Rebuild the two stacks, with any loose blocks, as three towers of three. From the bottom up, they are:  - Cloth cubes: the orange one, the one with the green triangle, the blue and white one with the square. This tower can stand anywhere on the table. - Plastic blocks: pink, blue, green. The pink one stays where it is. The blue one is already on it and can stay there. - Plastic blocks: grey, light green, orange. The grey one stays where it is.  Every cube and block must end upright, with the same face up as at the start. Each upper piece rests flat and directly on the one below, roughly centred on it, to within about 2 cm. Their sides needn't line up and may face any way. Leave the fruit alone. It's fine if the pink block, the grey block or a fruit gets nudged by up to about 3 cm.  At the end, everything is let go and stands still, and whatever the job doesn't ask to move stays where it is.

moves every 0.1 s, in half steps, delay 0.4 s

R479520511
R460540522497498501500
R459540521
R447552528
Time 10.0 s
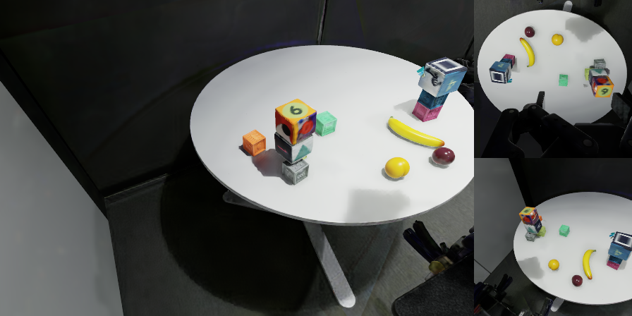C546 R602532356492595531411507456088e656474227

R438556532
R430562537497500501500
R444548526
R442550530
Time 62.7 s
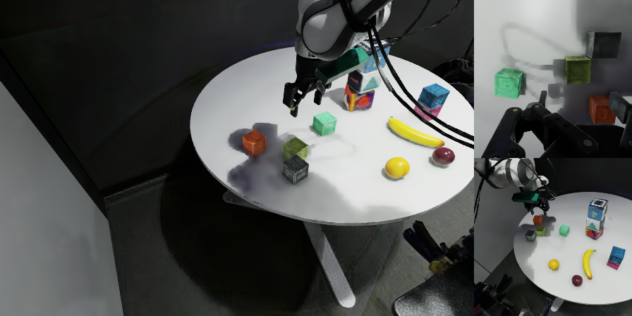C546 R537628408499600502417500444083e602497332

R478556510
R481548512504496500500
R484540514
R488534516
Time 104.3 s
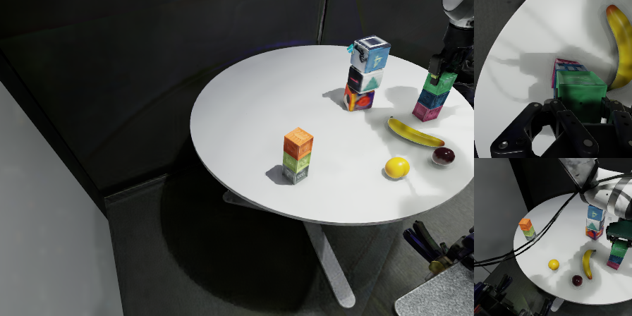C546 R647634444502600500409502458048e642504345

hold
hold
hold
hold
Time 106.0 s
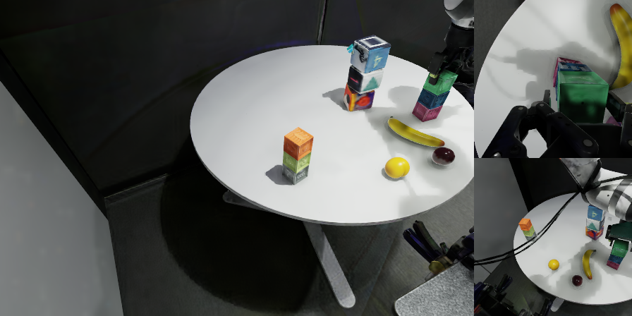C546 R648634445500600501410501456077e642504345

R497362475494500501508
R495394471494500501506
R496432469494500501500
R495468466494500501500
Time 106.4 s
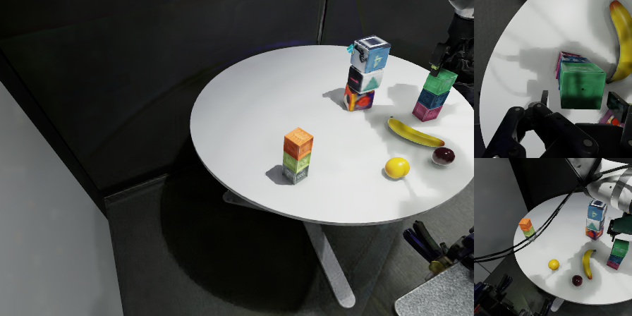C546 R648626447500600504410502456081e642501344

R496490469493500500500
R496496472494500501500
R496492476
R497488482
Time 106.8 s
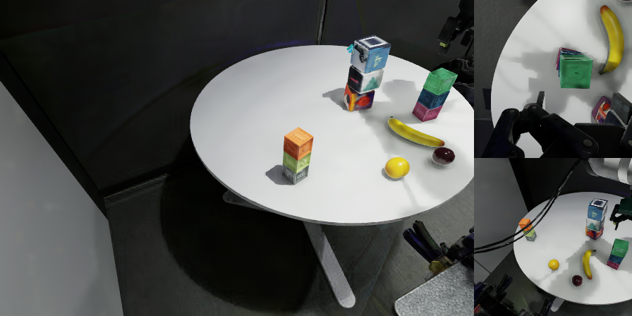C546 R648612448500600504410502456088e642494339

R497486486
R498488492
R498492496
hold
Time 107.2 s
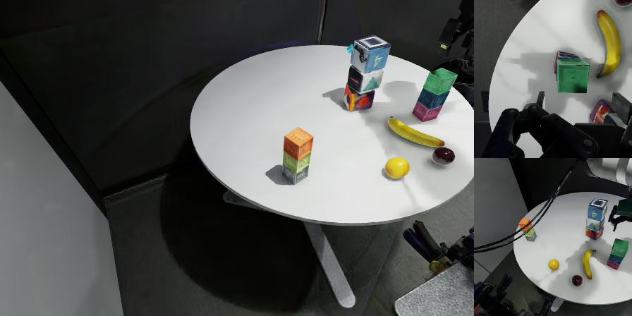C546 R648613445500600502410501456088e642493339

hold
R499506502
R498504503
R500504504
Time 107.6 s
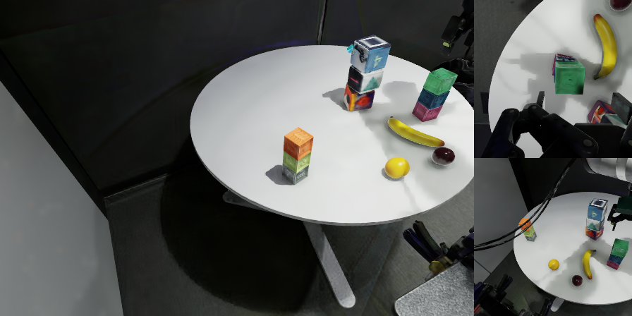C546 R647610444500600501410501457088e642491338

R499502506
R500502504
R501502506
R501502506
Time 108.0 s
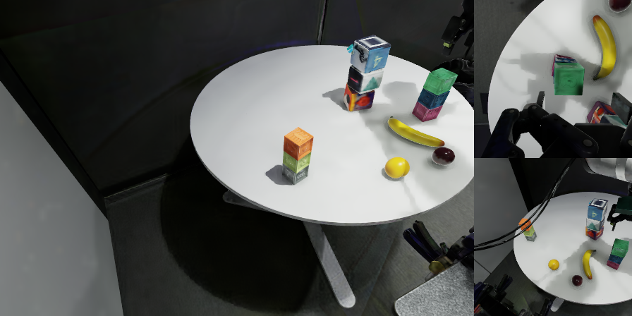C546 R647611443500600501410501457088e642491337

R501502506
R501502506
R501502506
R501502506
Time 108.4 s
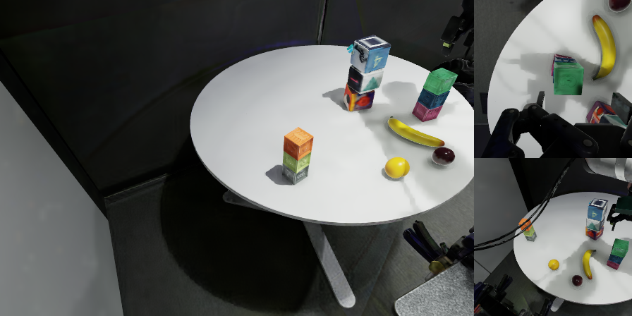C546 R647611443500600501410500456088e642491337

R501502506
R501502506
R501502506
R501502506
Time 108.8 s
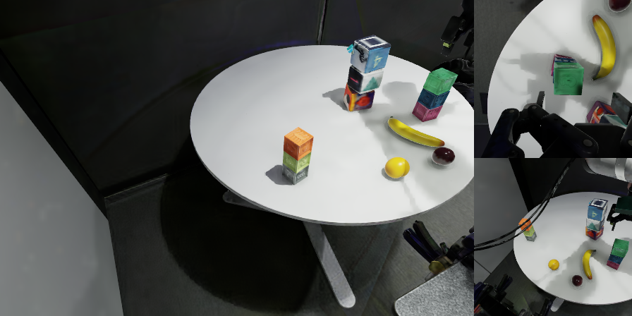C546 R647611443500600501410500456088e642491337

R500502504
R500504504
R500504504
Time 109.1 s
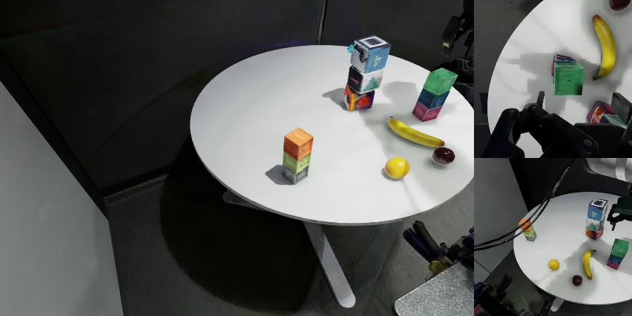C546 R647611443500600501410500457088e642491337

done
